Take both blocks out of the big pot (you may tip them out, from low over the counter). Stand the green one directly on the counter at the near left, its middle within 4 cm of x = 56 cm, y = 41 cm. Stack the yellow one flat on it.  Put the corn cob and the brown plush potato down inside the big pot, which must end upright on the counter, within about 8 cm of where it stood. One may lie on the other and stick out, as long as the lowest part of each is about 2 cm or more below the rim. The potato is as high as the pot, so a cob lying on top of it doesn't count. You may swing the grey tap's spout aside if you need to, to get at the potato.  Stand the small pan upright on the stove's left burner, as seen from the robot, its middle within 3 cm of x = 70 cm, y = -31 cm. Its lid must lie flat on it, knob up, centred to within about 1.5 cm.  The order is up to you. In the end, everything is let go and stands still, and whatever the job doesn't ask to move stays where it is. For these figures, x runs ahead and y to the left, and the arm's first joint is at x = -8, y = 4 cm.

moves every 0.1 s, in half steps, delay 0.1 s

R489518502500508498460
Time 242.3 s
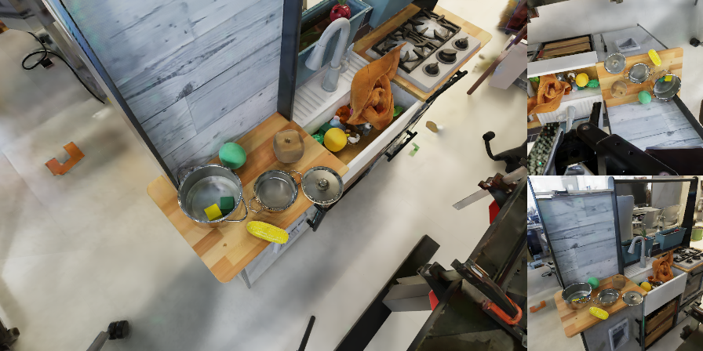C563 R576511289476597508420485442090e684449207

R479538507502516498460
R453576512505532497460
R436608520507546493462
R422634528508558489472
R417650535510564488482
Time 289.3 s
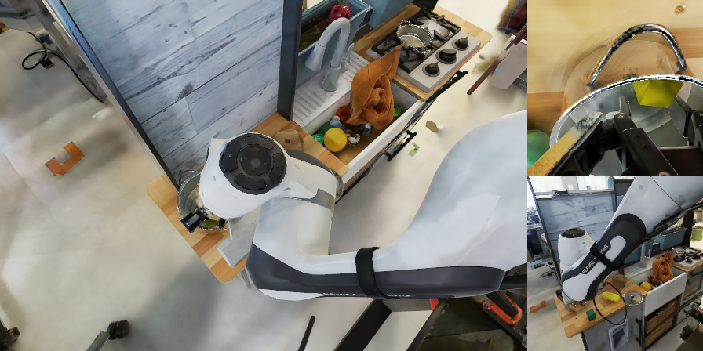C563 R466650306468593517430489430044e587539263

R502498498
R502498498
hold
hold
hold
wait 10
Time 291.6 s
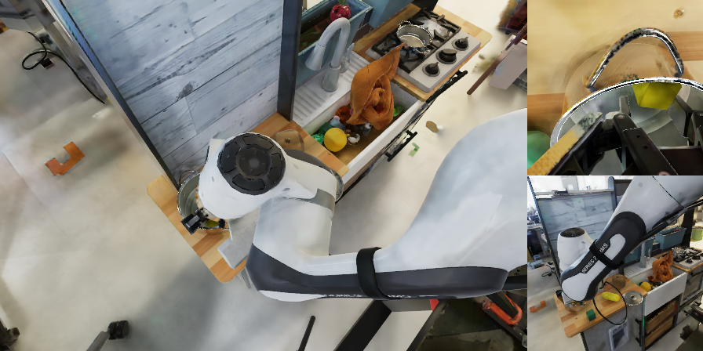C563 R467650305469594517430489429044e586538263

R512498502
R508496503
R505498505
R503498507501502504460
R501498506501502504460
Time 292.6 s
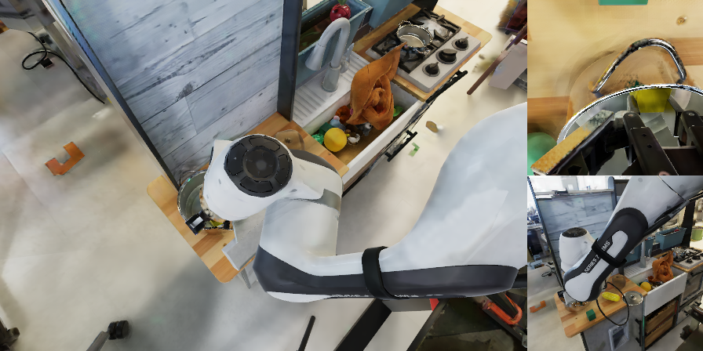C563 R469650305468593517430489429030e586534264

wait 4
R500486500
R500470502
R502442502
R502418502
R506392501
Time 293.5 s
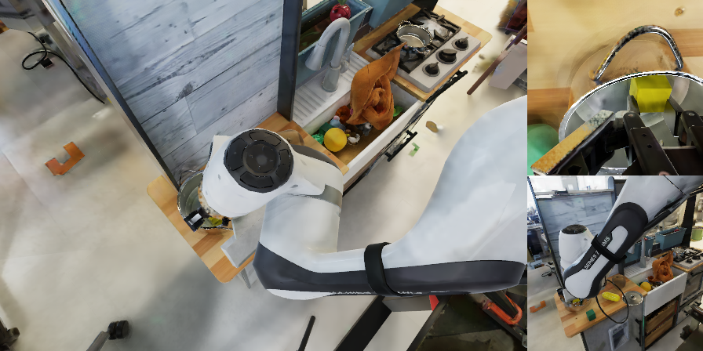C563 R468646306468593518430489429030e586531264

R509374497
R545392473501492494490
R579418450504482490490
R616464424508474487490
R641500410511468486490
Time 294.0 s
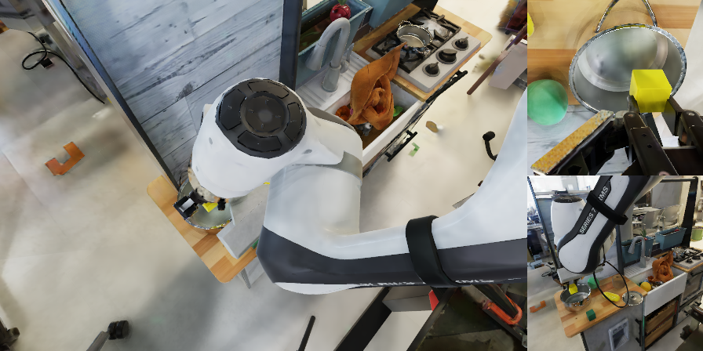C563 R470628305468593519433492426029e586512264

R631524421510472488490
R611532433508478491490
R572530457505488495490
R540526476502494498490
R516520489
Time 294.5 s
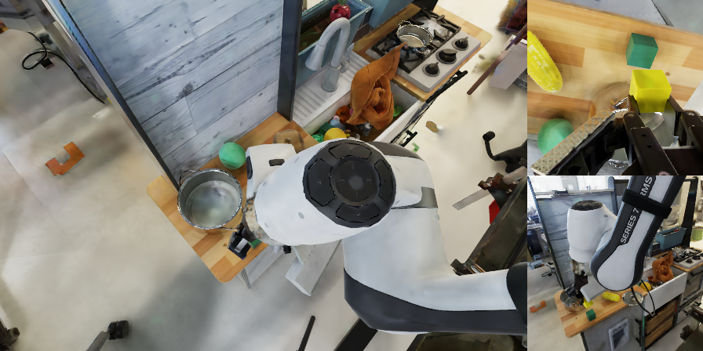C563 R491635293472594518445500416029e588498260

R501518494
R490518498
R484522499
R479524503
R473524504
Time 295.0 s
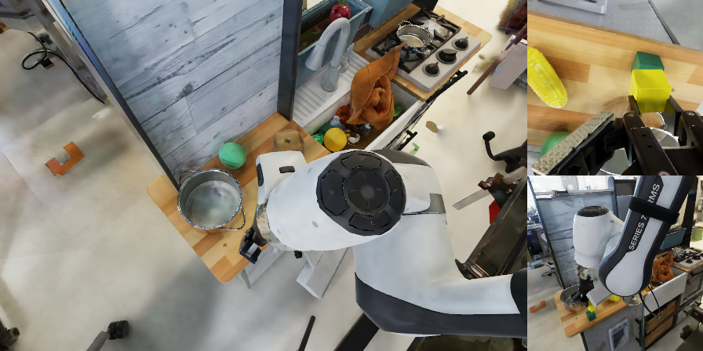C563 R493637293473595518446500416029e588499260

R471518505
R469514505
R469510503
R471508503
R471508503
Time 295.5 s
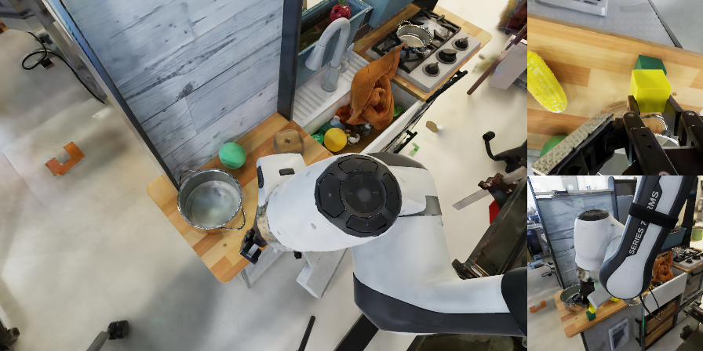C563 R493639293473595518446500416029e587500260

R473508504
R475508502
R482508501
R490504500
R496502499
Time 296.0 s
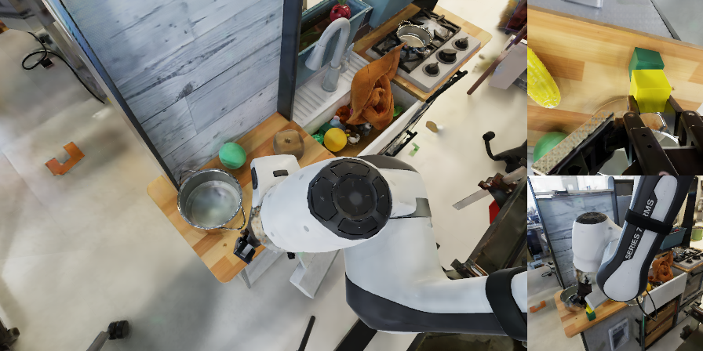C563 R490640293471594519446500416029e587502260

hold
R502496500
R504496501
R504496501
R504496499
R504496499
R504496499
R504496499
R504496499
R504496499
R504496499
R504496499
R504498499
R504498499
R504500499
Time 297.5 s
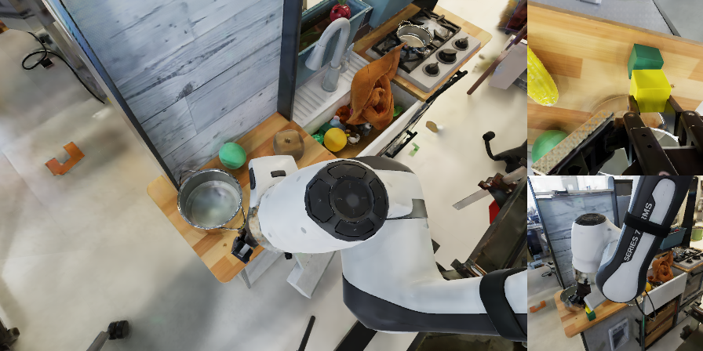C563 R489640293471594519446500416029e586503260

R504500499
hold
hold
hold
hold
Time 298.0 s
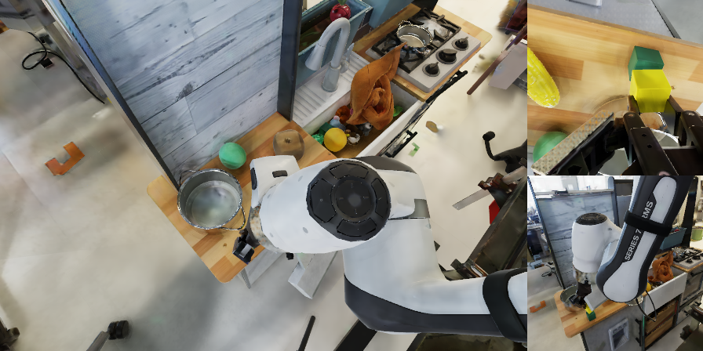C563 R490640293471594519446500416029e587503260

hold
R500506500
R500512500
R500516500
R498520500
R496518501
R496516501
R494516501
R494516501
R494516501500500500517
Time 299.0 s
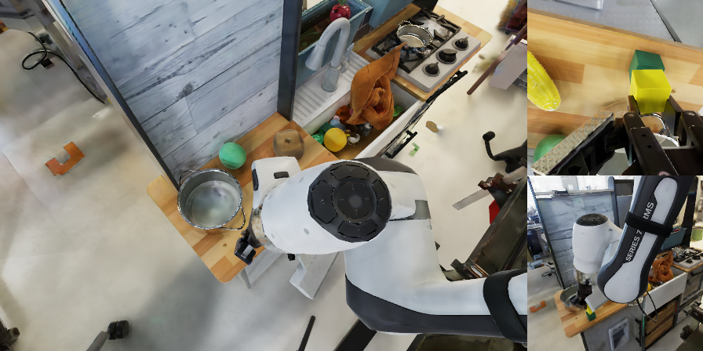C563 R491641293472594519446500416029e586503260

R494514501500500500517
R491514503500498500517
R489510502502498502509
R489506502
R491502503
